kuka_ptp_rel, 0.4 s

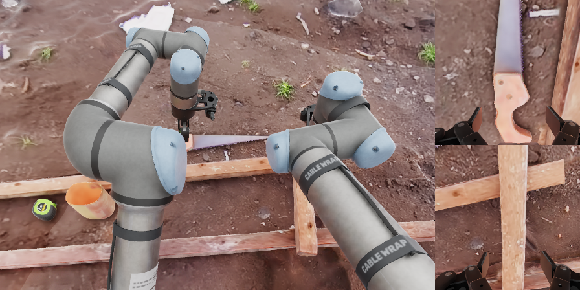R joints -74 -88 -117 -74 90 19, 421 -295 187, -15 -4 -99, -6 -100 5, 73. L joints -98 -141 -51 -259 263 -108, 588 89 109, -1 13 -99, -99 -16 -1, 87. Camera 70 -44 927, 50 1 -87, 4 -100 1

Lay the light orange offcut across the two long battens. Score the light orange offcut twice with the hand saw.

R: GRIP(72.5)
L: PTP_REL {A1 0.00, A2 0.00, A3 0.00, A4 0.12, A5 0.00, A6 0.00}
L: GRIP(87.2)
